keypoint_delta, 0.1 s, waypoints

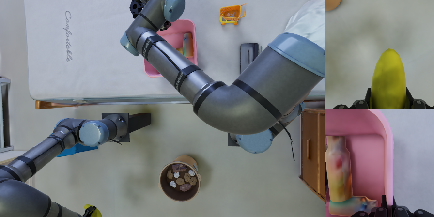R -199 873 328, 7 99 -10, -6 10 99, 7. L -681 1008 -661, 0 100 0, -48 -1 -88, 47. Camera 1535, -25 97 -5, 97 25 0

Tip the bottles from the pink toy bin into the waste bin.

R501488499497502508498500493 L499500499520501537482500468
